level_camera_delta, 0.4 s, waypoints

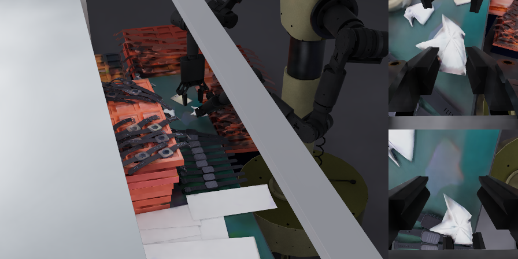R -6 1284 2015, 0 100 0, 94 0 35, 53. L 37 1288 1937, -35 71 62, 88 1 48, 29. Base. Camera 1364, 0 58 82, 100 0 0

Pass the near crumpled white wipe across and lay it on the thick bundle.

R491501515500450500503 L510511396500504500497
